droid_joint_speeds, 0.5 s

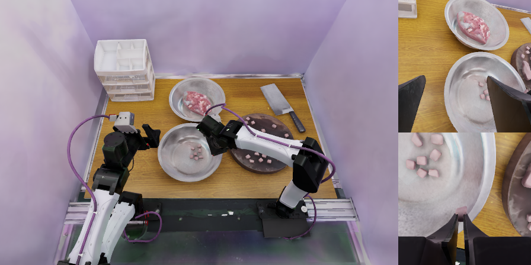R joints 54 96 75 -49 15 32, 227 -31 116, 40 12 -91, 32 -95 2, 7. L joints -11 30 36 -19 4 -17, 250 236 247, 93 -25 -25, -17 -94 30, 86. Camera -169 45 965, 50 -1 -87, -1 -100 0

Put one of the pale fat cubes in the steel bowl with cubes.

[0.15, 0.24, -0.01, 0.26, 0.00, -0.04, 1.00, 0.00, 0.00, 0.00, 0.00, 0.00, 0.00, 0.00]
